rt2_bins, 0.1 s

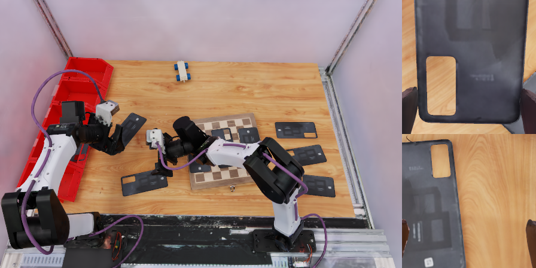R 243 135 90, -9 91 -40, 99 12 6, 91. L 291 271 121, 48 -41 -78, -48 -86 16, 76. Camera -157 -26 992, 49 0 -87, 2 -100 1

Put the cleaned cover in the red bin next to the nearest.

0 123 132 120 130 129 134 0 128 130 131 126 130 138 83
